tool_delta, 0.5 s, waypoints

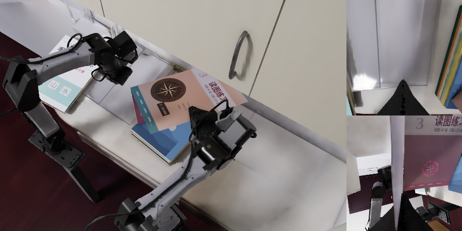R 56 946 494, -42 31 85, 10 95 -29, 1. L -185 1130 709, 13 98 17, 84 -2 -54, 0. Camera 1266, 0 89 45, 100 0 0

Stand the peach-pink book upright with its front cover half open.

R509456450511549499499 L500500500500500500500
